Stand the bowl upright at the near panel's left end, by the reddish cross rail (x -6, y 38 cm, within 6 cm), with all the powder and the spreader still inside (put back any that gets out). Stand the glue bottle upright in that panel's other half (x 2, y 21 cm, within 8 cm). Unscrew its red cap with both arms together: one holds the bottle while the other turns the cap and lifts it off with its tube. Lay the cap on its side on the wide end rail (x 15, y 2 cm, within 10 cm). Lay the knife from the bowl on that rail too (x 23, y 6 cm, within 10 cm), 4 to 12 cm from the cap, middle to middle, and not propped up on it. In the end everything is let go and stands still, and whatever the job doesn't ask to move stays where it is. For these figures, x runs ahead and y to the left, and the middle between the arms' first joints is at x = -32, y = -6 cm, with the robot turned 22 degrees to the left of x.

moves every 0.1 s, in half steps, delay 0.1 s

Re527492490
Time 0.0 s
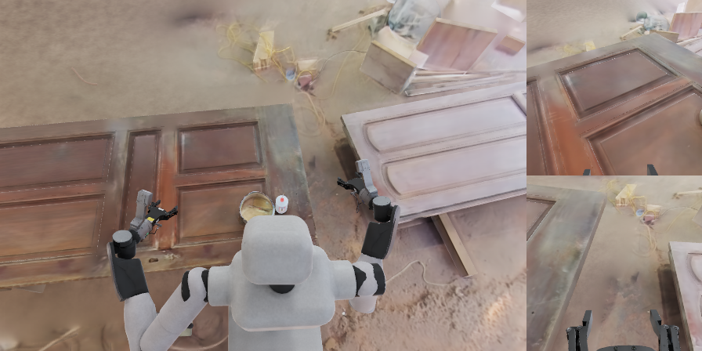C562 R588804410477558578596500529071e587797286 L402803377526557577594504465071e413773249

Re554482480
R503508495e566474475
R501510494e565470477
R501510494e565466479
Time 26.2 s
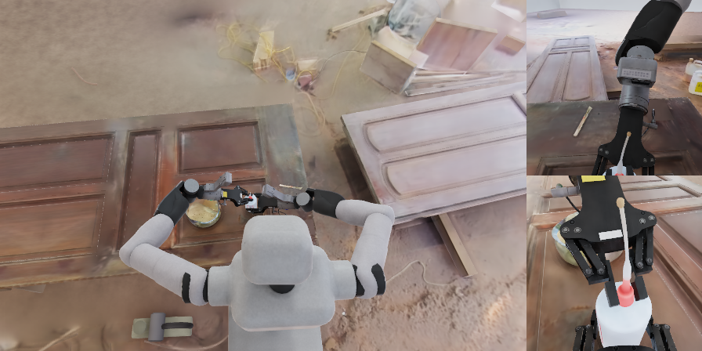C562 R482835392410541515517501599053e596762346 L488820392588544518519502402017e398758313

L499500498498448500490
L499500498498448500490
L497500497500448500490
L497500495500448500490
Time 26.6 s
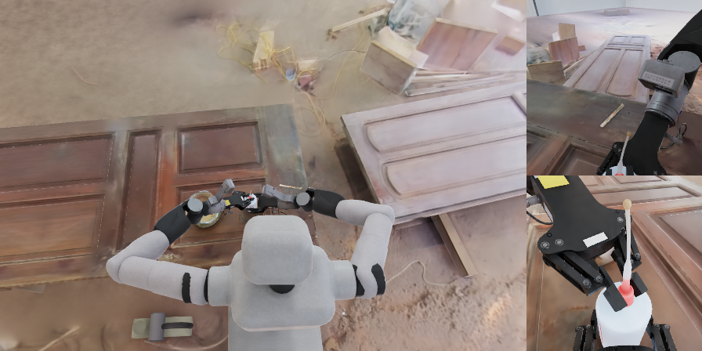C562 R482835392410541515517501599053e596762346 L487820393574544550555502417017e393756302

L499500496498448500490e502522466
L499500498499448498490e511536472
L499500498499448498490
L500498498498448500490
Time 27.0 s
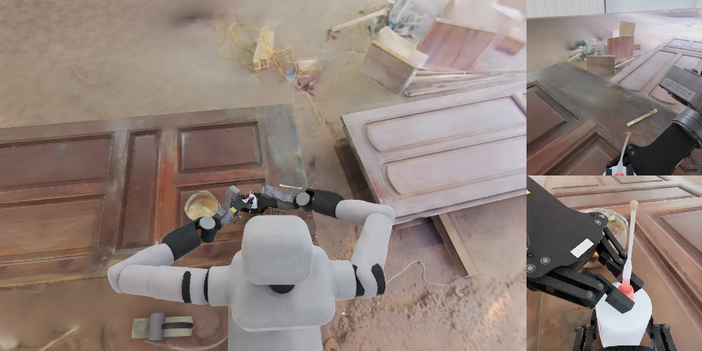C562 R481835391410541514516501599053e596762346 L486820393550544575583502444017e395762297

L500498498500448500490
L502496499500448498490
L502498499500448498490
L502498500500458498490
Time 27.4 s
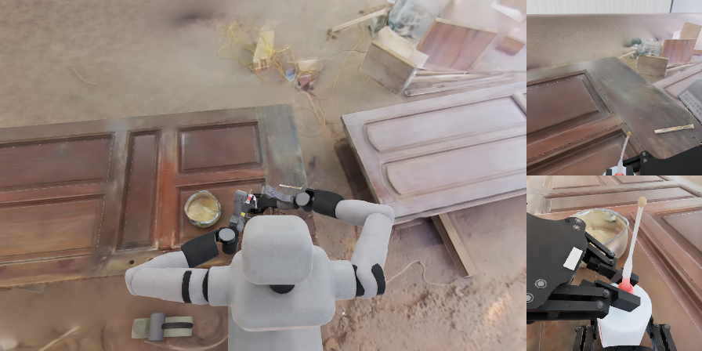C562 R481835391410541514516501599053e595762346 L484819393517544588598502480017e403774296

R501502504 L504498501499466498490e564562489
R501502504 L504492501499478498490e547544487
L504486501500488498490
L502474500
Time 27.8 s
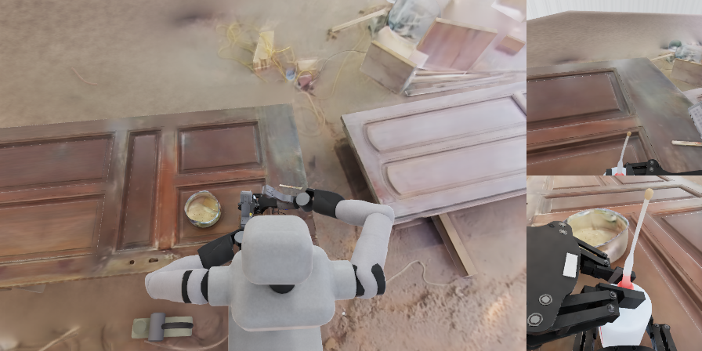C562 R481835391410541514516501599053e595762346 L484818394502544590600502497017e413783296

L504462501
L504474501e504506491
L501488502e505506489
hold
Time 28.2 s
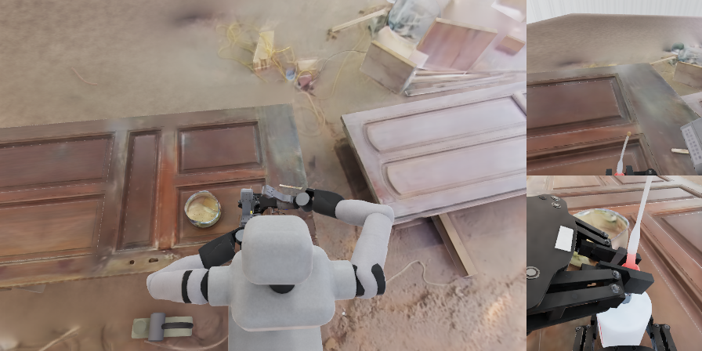C562 R481835391410541514516501599053e595762346 L484813394501544590600502498017e414784295

hold
hold
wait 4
R502500500500502500519
R502500500500502500519
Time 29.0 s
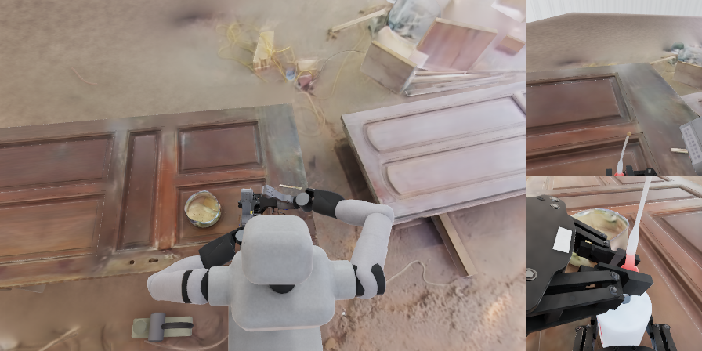C562 R481835391410541515516501599054e595762346 L484813394501544590600502498017e414785295

R500500498500500500516
R499496498
R499498498
hold
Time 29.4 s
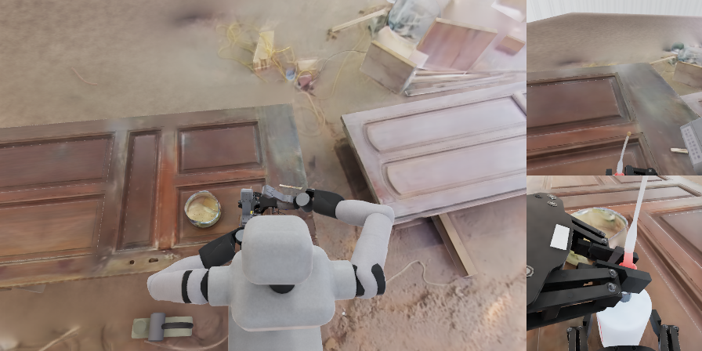C562 R481835391410541515517501599070e596762345 L484813394501544590600502498017e414785295

hold
R524496496
R549492492
R596488488 L509498506491500496490
R625482485 L517496514482498491490
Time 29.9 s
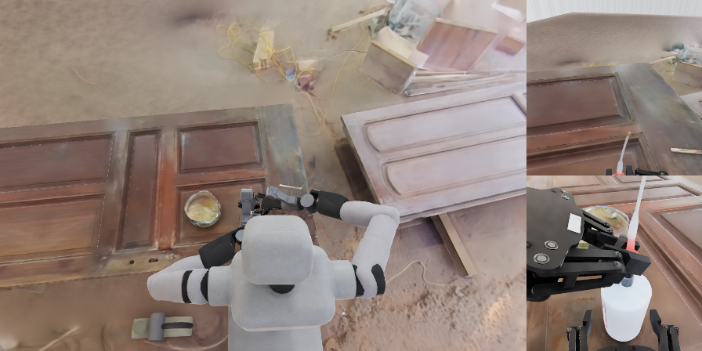C562 R490835388410541514516502599070e603759342 L485815393502547588600501497017e417786296

R642476492 L534482531471496485490e560534523
R642470492e589464431 L546480540460496480490e591542539
R644468492e580466425 L552482540456496477490
R645470490 L555490534456496479490
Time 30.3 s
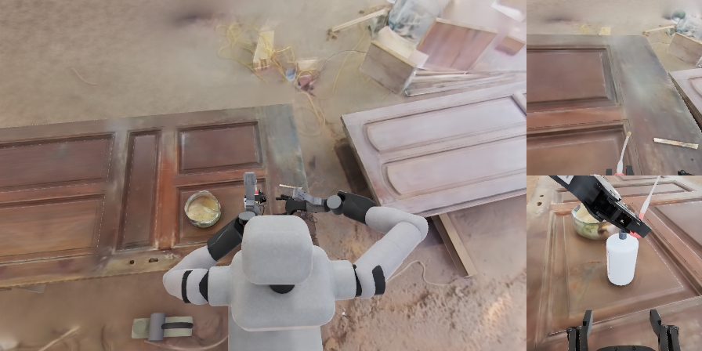C562 R519829385410541514515501599070e619752331 L494814398509570571599488500017e432792301

R644478484 L562508517459496475490e613524536
R586486494 L537504509476496488490e716540444
R587486497 L538522495477496486490
R555486495 L536532480476494482490e648500452
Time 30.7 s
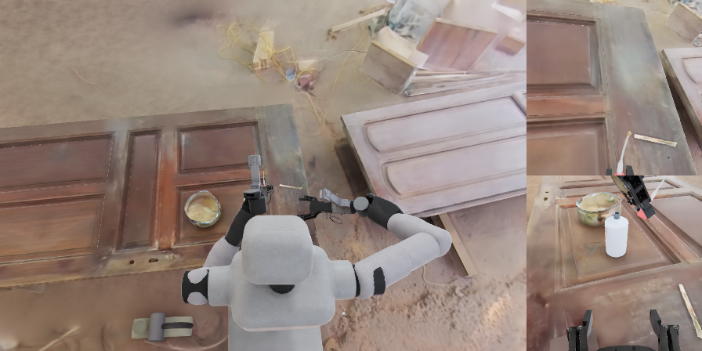C562 R539825381409540513514501599070e628746321 L504815401516582555597478504017e457797302

R535496507 L515520491488496491490e551496486
R501496504 L498504500
R499496504
R499496504
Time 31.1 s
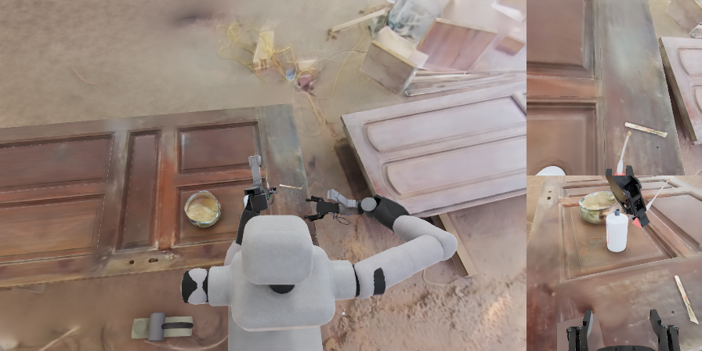C562 R544825381410541514516501599070e630745319 L505817400519584551596474507017e471797298

R499496504
R499496504
R499496504
R499496504
R501498504
R500498502
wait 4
R519496498 L511504499500498492490
R538492495 L519508498498496483490
R565488495 L530518495496492468490e465508491
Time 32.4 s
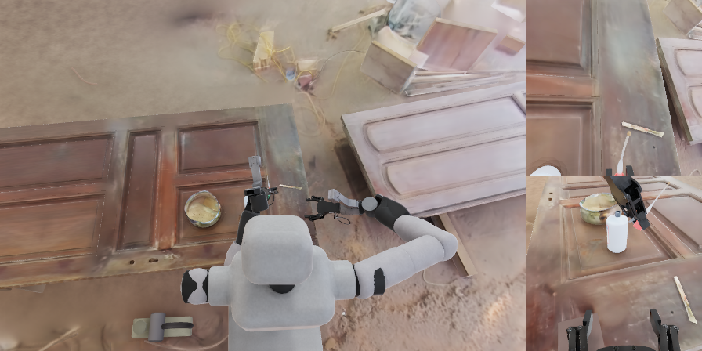C562 R547824381410541514516501599070e630744318 L508818399523583551595469508017e470797297

R578486494 L541524492492488457490e456510485
R566490498 L550538488480482462490
R548494497 L567542486471478466490
R523496499 L578538486466478469490e517494523
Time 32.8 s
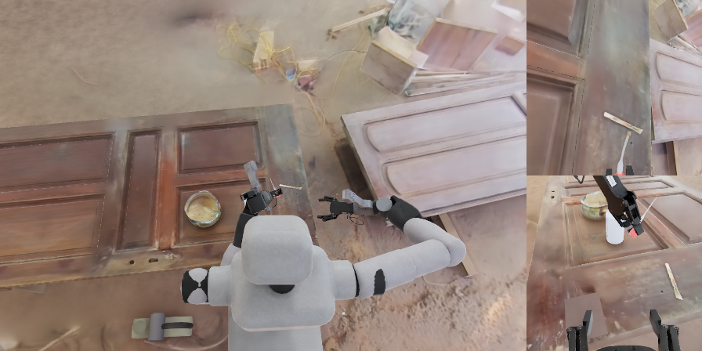C562 R559822380410541514516501599070e633741314 L519824397541579545580445525017e468797296

R510500500 L573538487464480477490e496494542
L553538494471488485490
L540538497477496486490
L521544499479504487490e478494538
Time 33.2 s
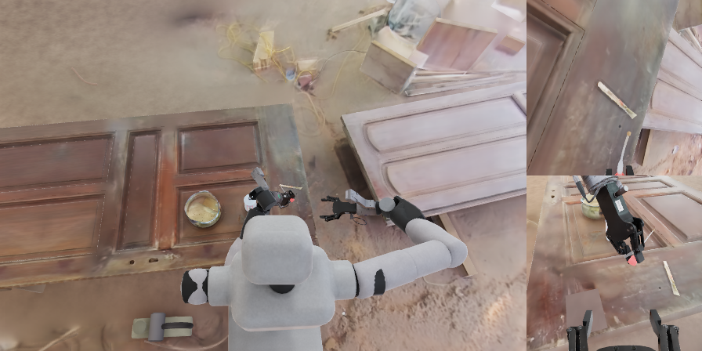C562 R560822380410541515516501599070e633741313 L532833394550581530568442545017e469796302

L506550501481510487490e460494544
L490548506489506495490
L490536506
L497516503e476498515
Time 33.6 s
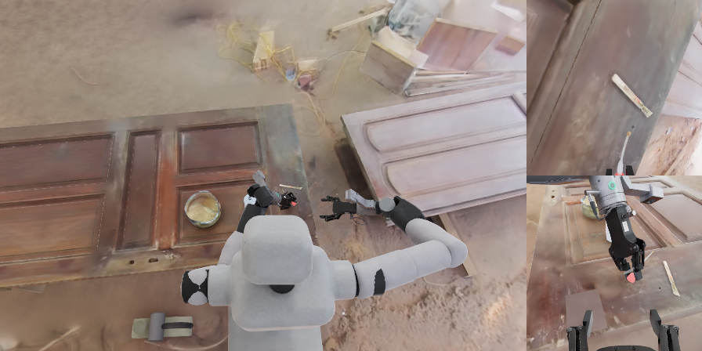C562 R560821380410541515516501599070e633741313 L533841394556580520566442548017e465795307

L497506503e478498513
L495500505
hold
hold
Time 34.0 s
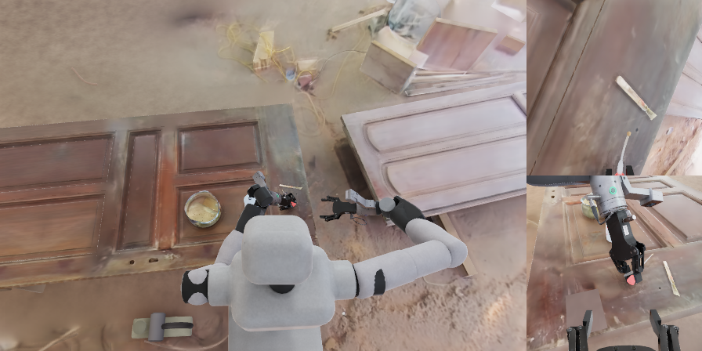C562 R560821380410541515516501599070e633741313 L533842394556580520566442547017e463795308

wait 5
L500500500500502500514
L500500500500502500512
L500500500500502500510
hold
hold
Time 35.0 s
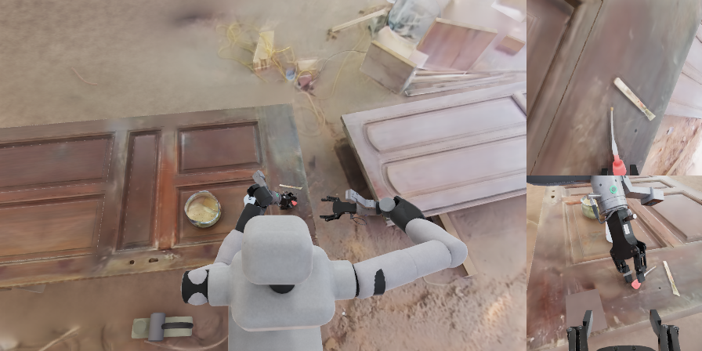C562 R560821380410541515516501599070e633741313 L533842394556580520567442547028e463795308

hold
hold
L487480495500498500540
L473460491502498500540
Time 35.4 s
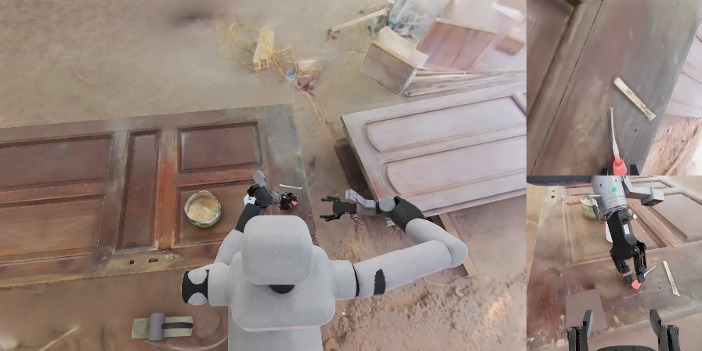C562 R560821380410541515516501599070e633741313 L532841394556581520567442547040e461795308

L471438499516492510530e460506488
L474428506530486520510e453506489
L483424504537488524500
L487424501538486522500
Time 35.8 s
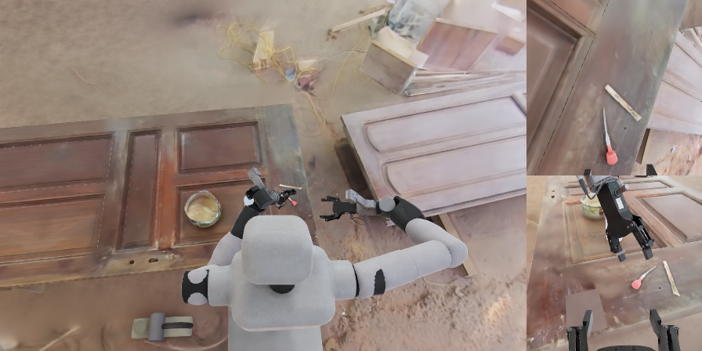C562 R560821380410541515516501599070e633741313 L526827395543581539570443543069e455796306

L494440499529490515500e473498502
L499458496518494511500e470494515
L494480501511498507500
L502492500
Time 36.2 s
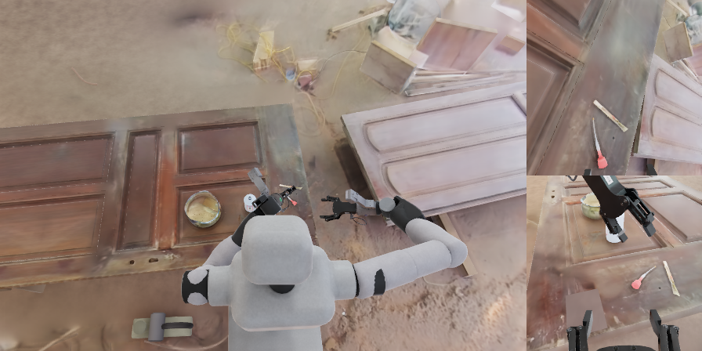C562 R560821380410541515516501599070e633741313 L524818395534578553573443538069e452796306

hold
hold
hold
hold
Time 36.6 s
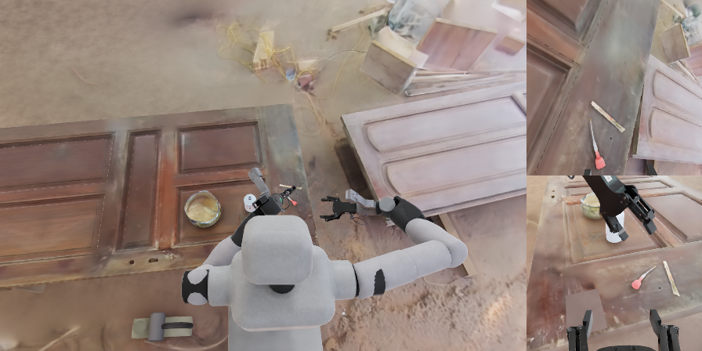C562 R560821380410541515516501599070e633741313 L524818395534577554573442537069e451796306

hold
hold
hold
hold
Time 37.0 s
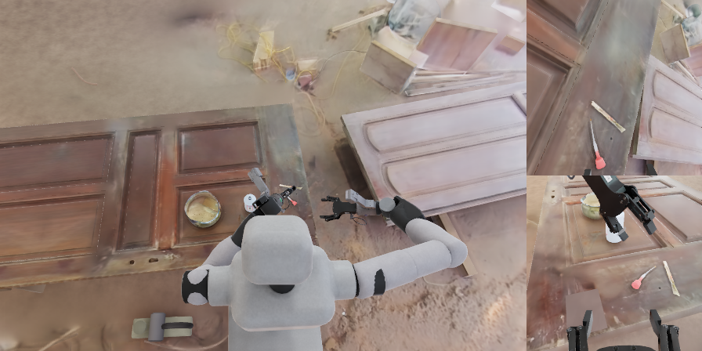C562 R560821380410541515516501599070e633741313 L524818395534577554573442537069e451796306

hold
hold
hold
hold
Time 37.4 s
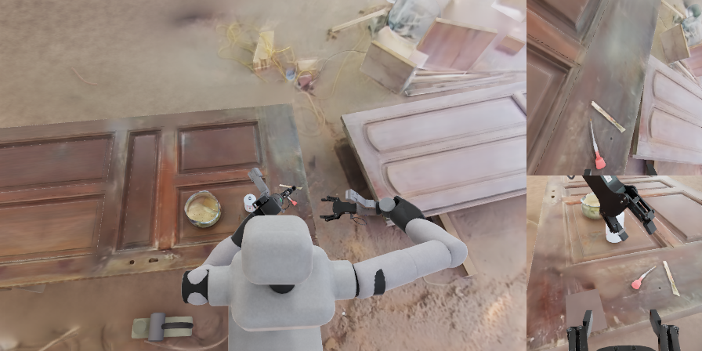C562 R560821380410541515516501599070e633741313 L524818395534577554573442538069e451796306

hold
hold
hold
hold
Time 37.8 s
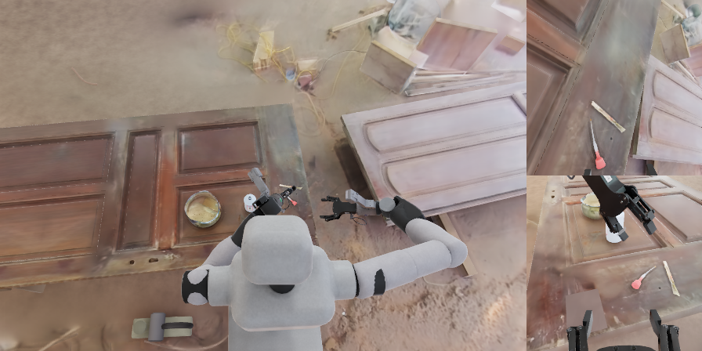C562 R560821380410541515516501599070e633741313 L524818395534577554573442538069e451796306

done
